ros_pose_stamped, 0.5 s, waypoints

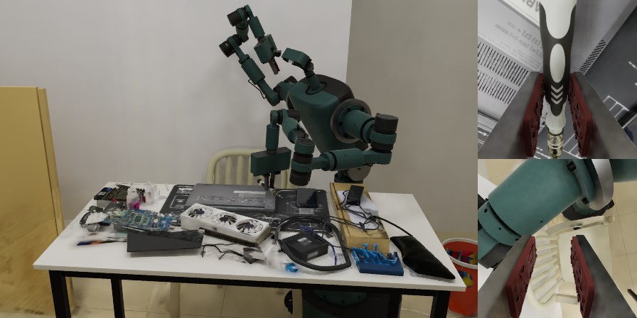R 98 -269 431, -43 10 -90, 59 79 -19, 21. L 295 125 66, 0 -9 -100, -99 -14 1, 14. Camera 984 1674 794, -32 -88 -34, -94 34 0
right_pose: {position: {x: 0.0983, y: -0.2690, z: 0.4307}, orientation: {x: -0.326, y: -0.917, z: 0.025, w: 0.227}}
right_gripper: {position: 0.0215}
left_pose: {position: {x: 0.2946, y: 0.1249, z: 0.0662}, orientation: {x: 0.755, y: -0.654, z: 0.030, w: 0.034}}
left_gripper: {position: 0.0141}

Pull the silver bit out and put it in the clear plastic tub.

right_pose: {position: {x: 0.1751, y: -0.1892, z: 0.3403}, orientation: {x: -0.566, y: -0.800, z: -0.049, w: 0.194}}
right_gripper: {position: 0.0201}
left_pose: {position: {x: 0.3523, y: 0.1038, z: 0.0729}, orientation: {x: 0.943, y: -0.329, z: 0.040, w: 0.017}}
left_gripper: {position: 0.0000}
